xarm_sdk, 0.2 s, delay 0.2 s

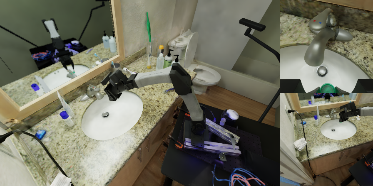R 563 -32 38, 76 -5 -64, -6 -100 1, 29. Camera 224 480 671, 20 -68 -70, -96 -28 0
arm.set_servo_cartesian([562.5, -32.4, 38.3, 179.3, -49.8, -3.1])
arm.set_gripper_position(334)

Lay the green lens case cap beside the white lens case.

arm.set_servo_cartesian([511.6, -214.4, 50.8, 180.1, -52.0, -22.9])
arm.set_gripper_position(0)
